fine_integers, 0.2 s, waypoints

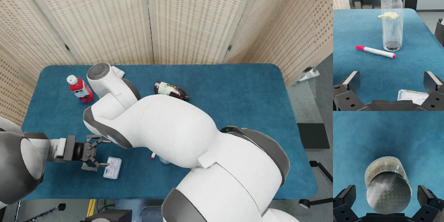R 496 180 106, -2 -1 -100, -45 89 -1, 85. L 324 228 94, 3 -93 -36, -100 -3 0, 85. Camera 193 -20 870, 39 1 -92, 2 -100 0
49619,17979,10574,7205,-30390,158,8493,32389,22762,9449,15037,-14553,10323,8496

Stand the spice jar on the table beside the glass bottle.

50212,18547,9872,7391,-30512,55,8100,32400,22758,9469,15037,-14553,10323,8500
